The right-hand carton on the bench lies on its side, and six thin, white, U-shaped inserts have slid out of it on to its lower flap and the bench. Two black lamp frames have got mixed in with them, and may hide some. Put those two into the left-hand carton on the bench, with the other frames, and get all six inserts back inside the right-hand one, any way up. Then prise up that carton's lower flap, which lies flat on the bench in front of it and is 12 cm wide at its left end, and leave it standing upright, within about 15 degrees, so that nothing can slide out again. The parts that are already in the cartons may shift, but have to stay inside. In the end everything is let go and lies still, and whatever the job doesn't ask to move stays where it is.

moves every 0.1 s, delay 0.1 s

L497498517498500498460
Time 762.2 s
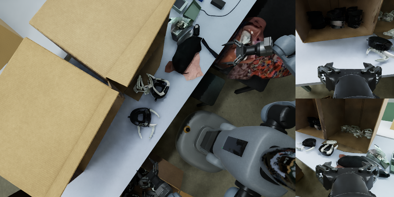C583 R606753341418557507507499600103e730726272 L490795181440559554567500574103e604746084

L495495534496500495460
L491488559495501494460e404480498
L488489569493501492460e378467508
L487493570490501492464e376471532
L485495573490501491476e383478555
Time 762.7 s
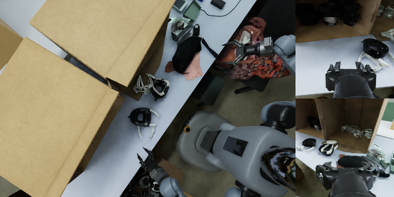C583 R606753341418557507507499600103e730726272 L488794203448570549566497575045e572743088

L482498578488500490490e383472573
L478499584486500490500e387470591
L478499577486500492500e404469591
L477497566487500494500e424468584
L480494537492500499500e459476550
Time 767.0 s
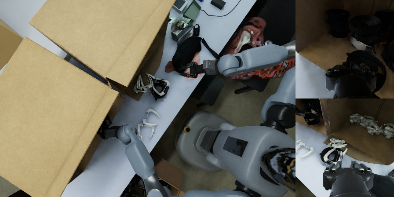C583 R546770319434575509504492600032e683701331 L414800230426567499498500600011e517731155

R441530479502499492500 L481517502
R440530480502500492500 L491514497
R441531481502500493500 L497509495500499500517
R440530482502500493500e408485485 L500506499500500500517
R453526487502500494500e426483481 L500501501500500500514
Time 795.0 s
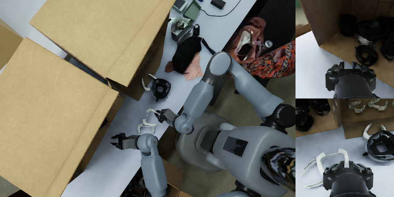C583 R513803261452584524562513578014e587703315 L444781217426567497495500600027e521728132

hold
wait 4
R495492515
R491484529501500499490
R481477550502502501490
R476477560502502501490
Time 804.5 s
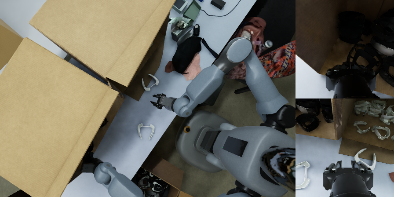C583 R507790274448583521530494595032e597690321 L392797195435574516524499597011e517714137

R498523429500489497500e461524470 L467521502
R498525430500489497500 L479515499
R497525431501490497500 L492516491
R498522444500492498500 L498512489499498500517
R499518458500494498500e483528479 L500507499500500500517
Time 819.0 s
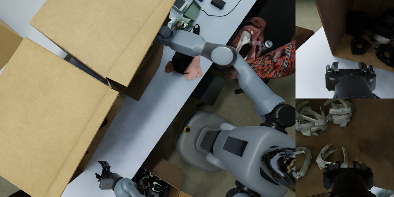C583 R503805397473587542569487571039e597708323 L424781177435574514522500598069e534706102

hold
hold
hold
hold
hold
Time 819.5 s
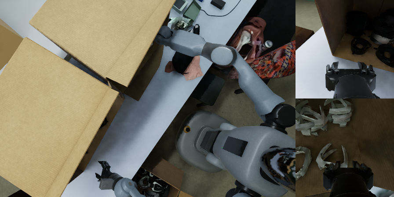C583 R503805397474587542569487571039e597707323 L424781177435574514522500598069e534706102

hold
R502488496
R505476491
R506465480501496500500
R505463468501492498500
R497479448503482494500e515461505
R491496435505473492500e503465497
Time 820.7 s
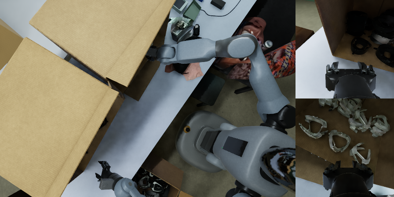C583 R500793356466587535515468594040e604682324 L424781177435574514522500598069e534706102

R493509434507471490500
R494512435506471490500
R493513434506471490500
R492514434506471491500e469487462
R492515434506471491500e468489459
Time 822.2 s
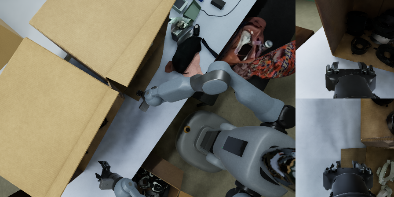C583 R487812291470594518420465548040e574679293 L424781177435574514522500598069e534706102

R504506499
R504506499
R503504500
R502502500
hold
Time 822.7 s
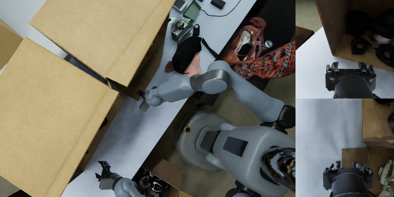C583 R488813291471594518419466548040e574680293 L424781177435574514522500598069e534706102

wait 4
R500502500
R499504500
R499505501
R498503501e501508506
R497503501e502508507
R498503500
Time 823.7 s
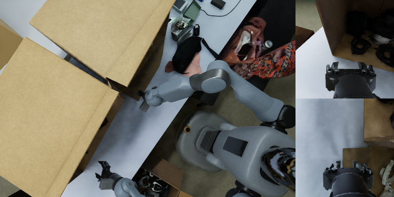C583 R488815291471594518419466548040e574682295 L424781177435574514522500598069e534706102

R498503501
R498503501
R499503501
R500504500
R500500500
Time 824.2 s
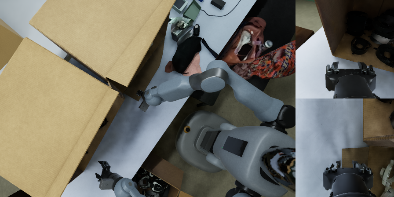C583 R487816292470594518420465548040e574684295 L424781177435574514522500598069e534706102

R500500500
hold
hold
R500501500
R499502500
R495499504
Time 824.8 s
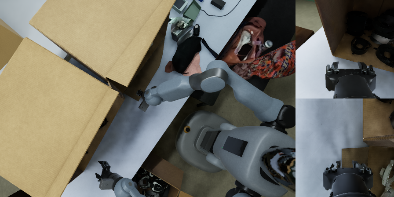C583 R487816292471594518420466548040e574684295 L424781177435574514522500598069e534706102

R491496507
R488494509
R485491511e501506503
R486486511e503502506
R486482510502501504500
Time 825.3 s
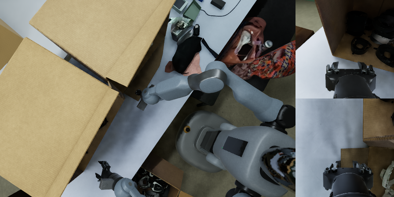C583 R486816292474595516418469548042e574685295 L424781177435574514522500598069e534706102

R486477511502501504500
R485472511502501504500
R484469511502501504500
R484469512502501504500
R491477507505500508500
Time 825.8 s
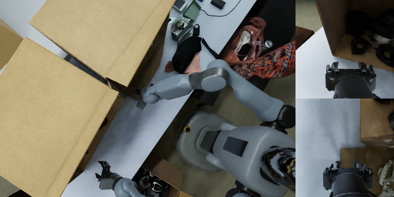C583 R486811293474595516418470549042e575683296 L424781177435574514522500598069e534706102

R499486501507500512500
R505493496508500513500e512495516
R510497493506500511500
R509499492503500505500
R506502494
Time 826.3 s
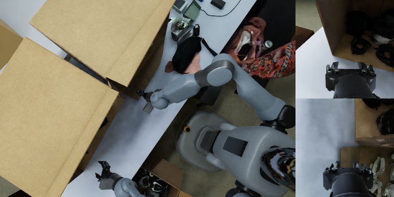C583 R488808292459587525425451545041e579680301 L424781177435574514522500598069e534706102

R499499498
hold
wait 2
R500512500500500501500
R501524499500500502500
R498520502502499505500
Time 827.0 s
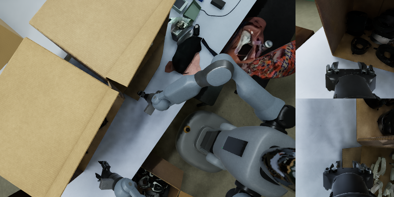C583 R488810291457587526426450545041e579682302 L424781177435574514522500598069e534706102

R491507507505499509500
R489492508506500510500e497498495
R493487505505500509500e498492494
R490473506505499508500
R487464509504500506500
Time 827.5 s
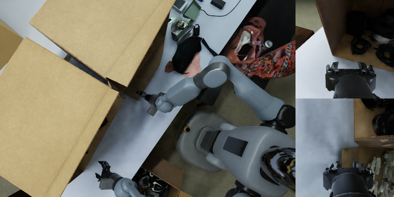C583 R485811293446578532433437540041e578685301 L424781177435574514522500598069e534706102

R478456516504500506500
R471452521504500507500
R463455527504500507500e502479492
R459459530503501506500e499484490
R465470527503501504500
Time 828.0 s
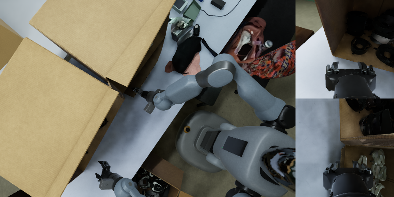C583 R477797299442574534437432538041e579678300 L424781177435574514522500598069e534706102

R470477524502500504500
R474482521502500503500
R476486520502501503500
R483489514
R491492509
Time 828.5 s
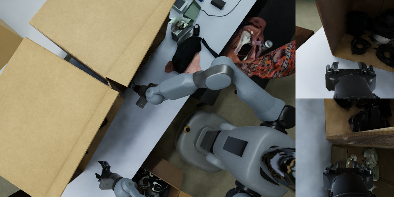C583 R466792307440572536439430537041e577678297 L424781177435574514522500598069e534706102

R495493505
R496493505
R496493505
R496493505
R496493505
R496493505
R508485496
R520477487
R537470472499499499539
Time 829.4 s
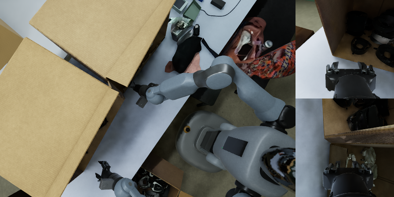C583 R468789307440571537440429537041e579676298 L424781177435574514522500598069e534706102

R547468463498499498539
R542471466499499498529
R533478472499498498510e515466491
R517487486e507477489
R504491497
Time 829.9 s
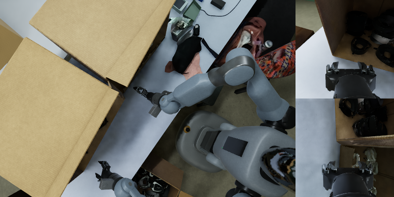C583 R487777292442574535437432538079e587661299 L424781177435574514522500598069e534706102

R499496501
R498496501
R498496501
R498495501
R499496501
R499498500
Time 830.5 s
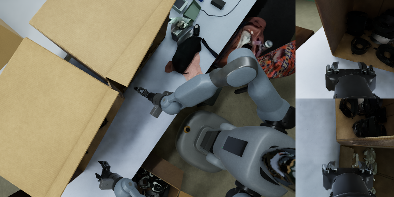C583 R487777292442573535437432538079e588659298 L424781177435574514522500598069e534706102

hold
hold
hold
hold
hold
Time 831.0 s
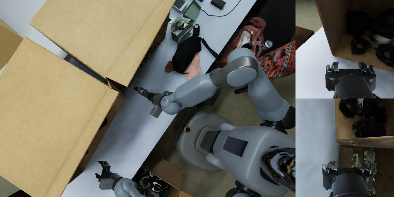C583 R486777292442573535437432538079e588659298 L424781177435574514522500598069e534706102

hold
hold
hold
hold
hold
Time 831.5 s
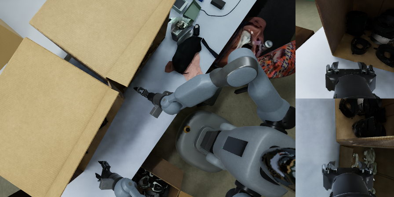C583 R486777292442573535437432538079e588659298 L424781177435574514522500598069e534706102

hold
hold
hold
hold
hold
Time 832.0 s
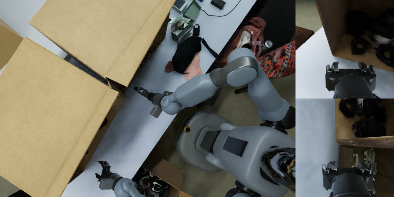C583 R486777292442573535437432538079e588659298 L424781177435574514522500598069e534706102

done
